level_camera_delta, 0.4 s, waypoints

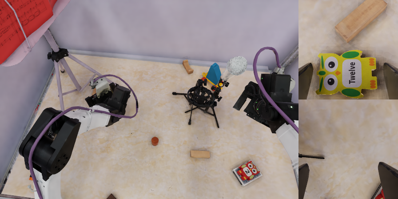R 369 611 299, 37 76 53, 82 0 -58, 85. L -220 770 433, -59 42 69, 77 4 64, 85. Camera 797, 0 87 49, 100 0 0

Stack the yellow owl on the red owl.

R500500500500500500501 L500502501500501499501
